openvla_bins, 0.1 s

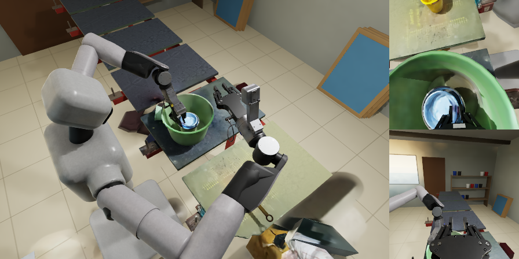R 87 -137 756, -44 -76 47, 90 -36 26, 24. L -64 -38 1139, 29 73 62, -88 46 -13, 16. Camera 992, 1 -59 -81

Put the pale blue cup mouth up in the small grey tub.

128 128 128 128 128 128 86 128 128 128 128 128 128 62
